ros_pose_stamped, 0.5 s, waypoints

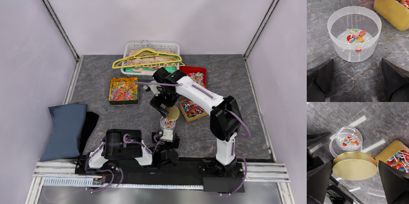R 271 -48 134, 6 23 -97, 86 -51 -7, 82. L 185 -46 20, 97 -16 -16, -16 -99 1, 84. Camera -182 -24 989, 50 5 -87, 3 -100 -4
right_pose: {position: {x: 0.2707, y: -0.0482, z: 0.1343}, orientation: {x: -0.865, y: -0.488, z: -0.083, w: 0.087}}
right_gripper: {position: 0.0818}
left_pose: {position: {x: 0.1849, y: -0.0458, z: 0.0202}, orientation: {x: 0.760, y: -0.057, z: 0.645, w: 0.057}}
left_gripper: {position: 0.0840}

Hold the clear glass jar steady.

right_pose: {position: {x: 0.2707, y: -0.0475, z: 0.1343}, orientation: {x: -0.865, y: -0.487, z: -0.083, w: 0.083}}
right_gripper: {position: 0.0696}
left_pose: {position: {x: 0.1872, y: -0.0412, z: 0.0212}, orientation: {x: 0.753, y: -0.049, z: 0.656, w: 0.036}}
left_gripper: {position: 0.0850}
